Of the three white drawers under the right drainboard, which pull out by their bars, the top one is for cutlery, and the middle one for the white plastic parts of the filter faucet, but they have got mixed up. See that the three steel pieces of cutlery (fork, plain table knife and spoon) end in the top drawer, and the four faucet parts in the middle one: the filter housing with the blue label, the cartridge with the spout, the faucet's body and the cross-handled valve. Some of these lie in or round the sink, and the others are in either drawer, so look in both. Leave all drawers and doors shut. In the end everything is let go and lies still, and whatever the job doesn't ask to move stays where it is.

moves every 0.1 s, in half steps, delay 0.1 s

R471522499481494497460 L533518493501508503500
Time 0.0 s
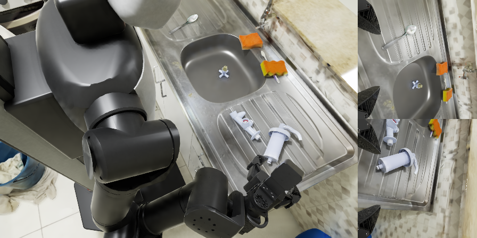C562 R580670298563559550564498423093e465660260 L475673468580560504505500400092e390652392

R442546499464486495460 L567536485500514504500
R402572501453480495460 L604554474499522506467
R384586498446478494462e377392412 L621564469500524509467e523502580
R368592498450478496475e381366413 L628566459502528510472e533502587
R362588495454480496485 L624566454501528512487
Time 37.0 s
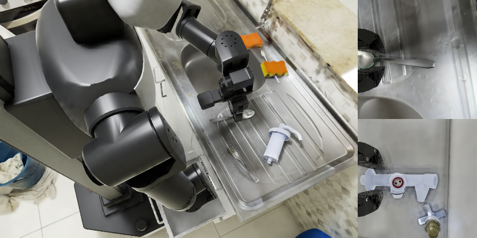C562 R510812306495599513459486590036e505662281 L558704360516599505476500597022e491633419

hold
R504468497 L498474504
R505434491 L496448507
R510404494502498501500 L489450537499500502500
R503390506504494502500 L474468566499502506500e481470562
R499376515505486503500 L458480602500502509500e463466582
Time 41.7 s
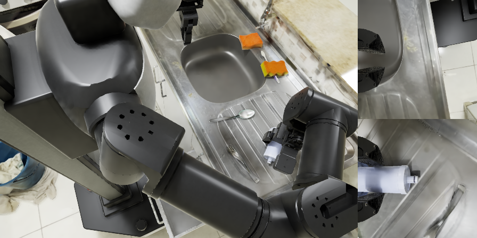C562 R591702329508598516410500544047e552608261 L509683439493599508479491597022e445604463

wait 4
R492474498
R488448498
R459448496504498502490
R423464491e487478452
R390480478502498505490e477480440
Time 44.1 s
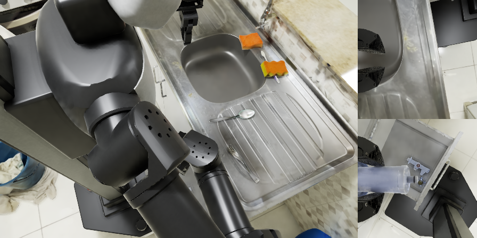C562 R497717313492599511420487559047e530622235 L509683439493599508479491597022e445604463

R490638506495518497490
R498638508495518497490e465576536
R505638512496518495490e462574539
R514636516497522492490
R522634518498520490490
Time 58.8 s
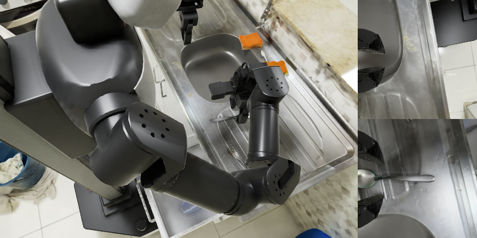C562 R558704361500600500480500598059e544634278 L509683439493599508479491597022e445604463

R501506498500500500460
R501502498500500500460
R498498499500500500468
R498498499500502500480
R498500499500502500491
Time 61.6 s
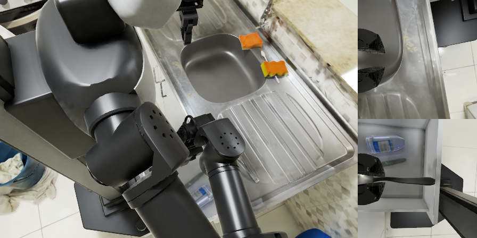C562 R500704314477597497456492590010e530622235 L509683439493599508479491597022e445604463

R503630508498502490491
R512630520501502485491
R513630523502504483491
R508624523502504483491e465566536
R509622521500504482491e462566539
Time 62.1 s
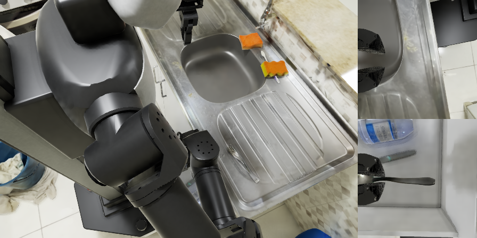C562 R504737319492600500458497591010e525636243 L509683439493599508479491597022e445604463

R503598515500504487491
R499576506499500493491
R494558499
R496546498
R496526498
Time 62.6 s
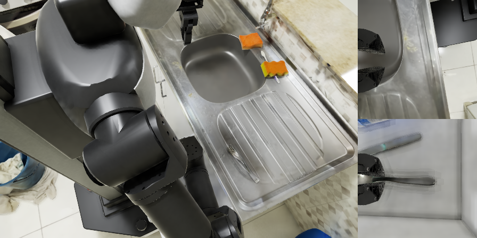C562 R506757322501600500459500591010e520647250 L509683439493599508479491597022e445604463

R496508498
R496502500
R496502500
R496502500
R496502500
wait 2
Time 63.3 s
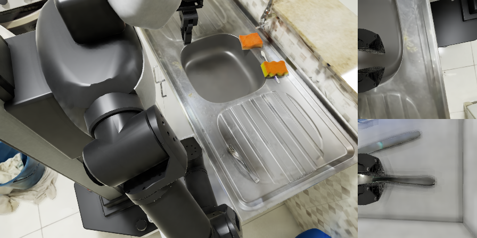C562 R506759322501600500459500591010e519648251 L509683439493599508479491597022e445604463

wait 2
R500500500500500500514
R500500500500500500514
R500500500500500500512
R500500500500500500505
hold
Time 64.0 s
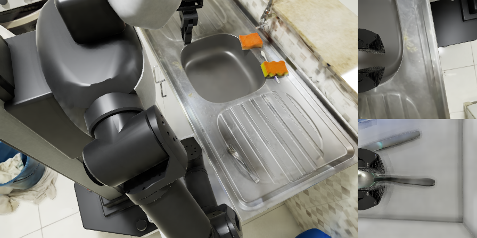C562 R506760322500600500459500591022e519648251 L509683439493599508479491597022e445604463

hold
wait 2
R500472500
R500444500
R516442479502498496540
R532452456503494495540
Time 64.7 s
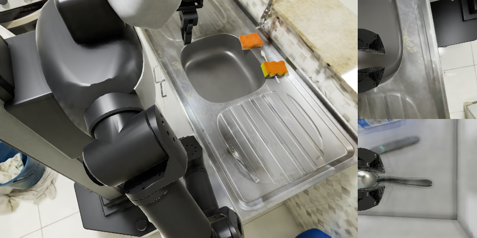C562 R505753320501600500458501591027e520644248 L509683439493599508479491597022e445604463

R550454418500490491540
R564448400499486488531
R565460394497486489520
R561472401498490490510
R543482428499494493500
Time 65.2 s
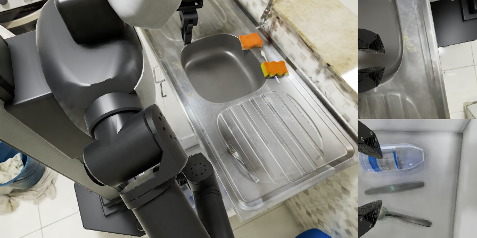C562 R517743298508600500449504586080e522628232 L509683439493599508479491597022e445604463

R529490450498496495500
R513494480
R506496492
hold
hold
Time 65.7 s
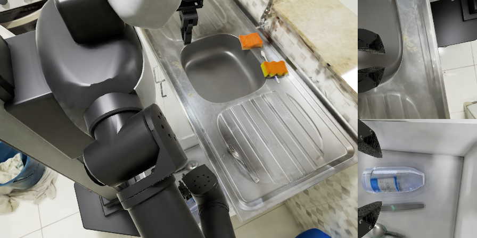C562 R522741289511599499447506584082e522620227 L509683439493599508479491597022e445604463

hold
R504522505499498497500
R511544506499496497500
R505560503
R503562495
R499554493
R499544493
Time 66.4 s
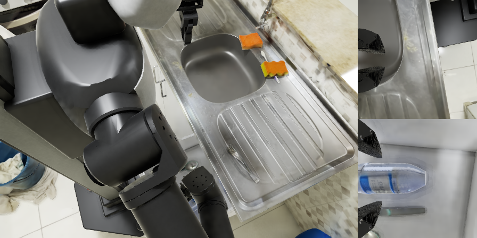C562 R524753290512599500445507583082e522627231 L509683439493599508479491597022e445604463

R502524496499500502460
R499508497499500502460
R501502498500500500460
R500502500500500500460
R500502500498500499460
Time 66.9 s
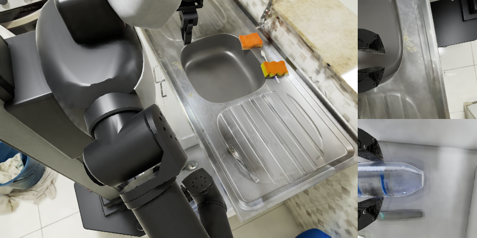C562 R524757290511599500445507583064e522629233 L509683439493599508479491597022e445604463

R501500498498500499460
R501500498
hold
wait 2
R497466501
R494432503
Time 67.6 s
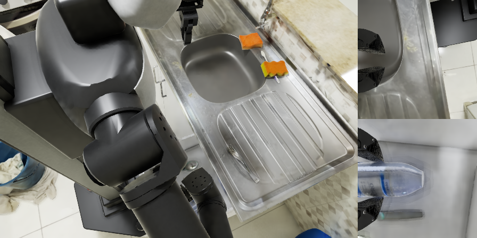C562 R524756289512599499445508583064e522629232 L509683439493599508479491597022e445604463

R477398522500500504490
R462378534498500508490
R456370545500498509490
R457370543501496507490
R465368545502496505490
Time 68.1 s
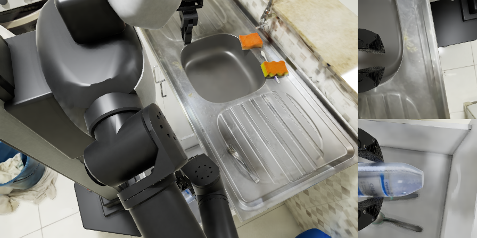C562 R515729293505600495444507583064e523619227 L509683439493599508479491597022e445604463

R470366545502498505490
R493368555504498505490
R512374563
R555400576506502497490e532514533
R580424585509504496490e539522546
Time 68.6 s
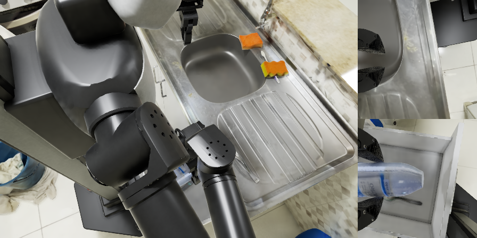C562 R511697305500600495443504582064e528614229 L509683439493599508479491597022e445604463

R610456587508508493490
R621478584506510492490
R624494581504510493490
R624500579504510493490
R624502579502512492490
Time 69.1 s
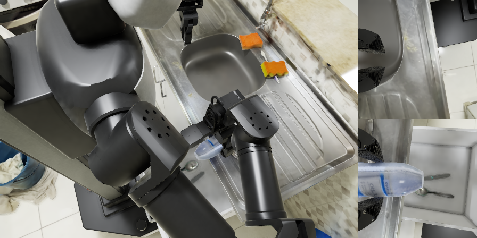C562 R538690325504600499449503586064e539620245 L509683439493599508479491597022e445604463

R625502577502512492490e547496583
R619504574499510493490e546486588
R618504569497510492490
R587514555498508495490
R562526537498506495490
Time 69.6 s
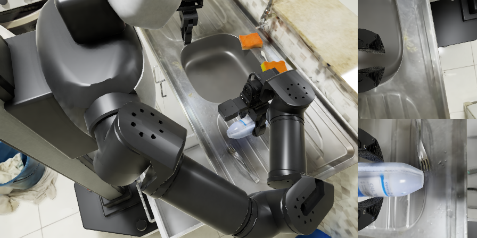C562 R568692344509600498458505591064e549621265 L509683439493599508479491597022e445604463

R531538519
R510540507e505496516
R500524500e504492505
R502506496
R504498500
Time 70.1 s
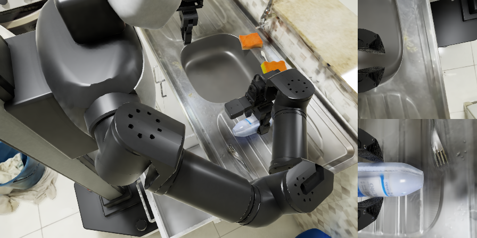C562 R573700347511599498460506591064e550621271 L509683439493599508479491597022e445604463

hold
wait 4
R499498502500500500514
R499498502500500500514
R499500502500500500512
R497500501500500500505
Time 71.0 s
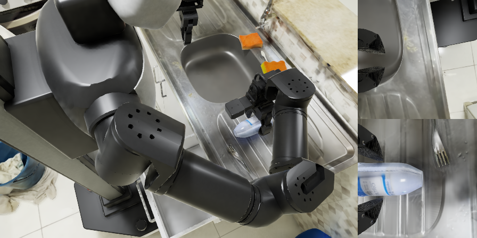C562 R574699347511599497460507591074e550621272 L509683439493599508479491597022e445604463

hold
hold
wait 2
R499468502
R498436504
R503418508503502499500
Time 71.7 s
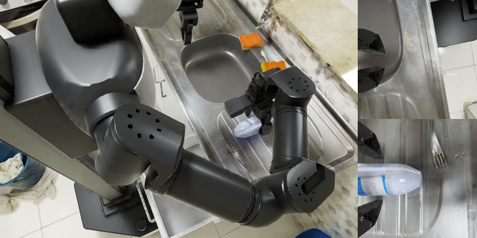C562 R573696347511599496460508591077e551619271 L509683439493599508479491597022e445604463

R502420505503504499500
R499450488504520502461e506464471
R498480474505534503461e499472454
R491502448503548504469
R482508443506558505487
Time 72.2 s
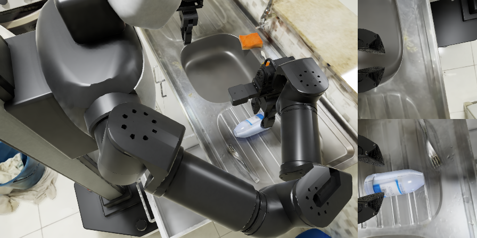C562 R573683344509600497479505598046e551613264 L509683439493599508479491597022e445604463

R478510439506562505500
R477510440504562505500
R475512440504562505500
R476512438504562505500e471490444
R474514437503562504500e471488448
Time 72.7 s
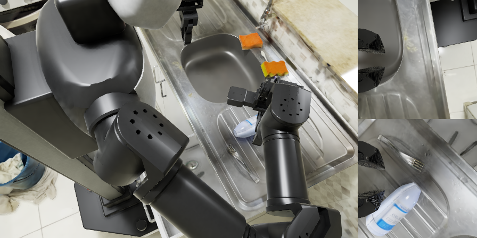C562 R569686328504600498538500593038e544614248 L509683439493599508479491597022e445604463

R469516434503560504500
R466516439503556504500
R471512444501552503500
R478508464502536501500
R484506475502522501500
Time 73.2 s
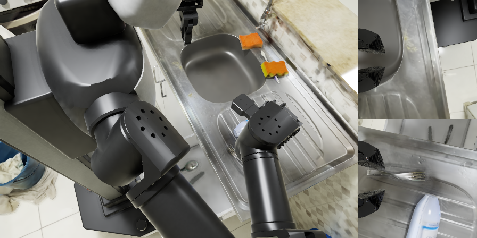C562 R563689313501600499579500561038e537613237 L509683439493599508479491597022e445604463

R492502489502510501500
hold
hold
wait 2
R500520500
R500540500
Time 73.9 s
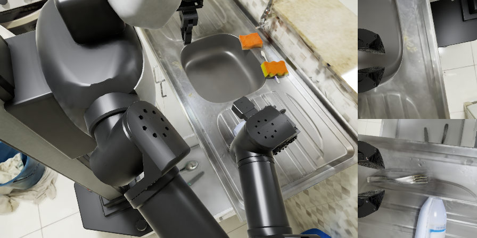C562 R562690311501600500583499555038e535613236 L509683439493599508479491597022e445604463

R496554498499498502500
R496556498
R496548498
R498538499
R501522498499498502462
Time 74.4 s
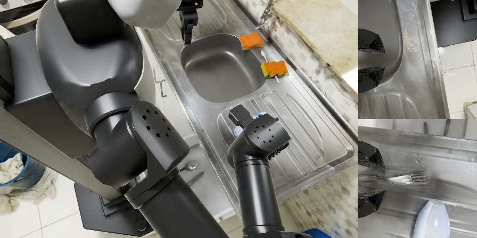C562 R561702311501600500583499556038e535617237 L509683439493599508479491597022e445604463

R501508498499498502462
R501502498500500500473
R501502498500500500492
R499502497500500500491
R498502499500502500491
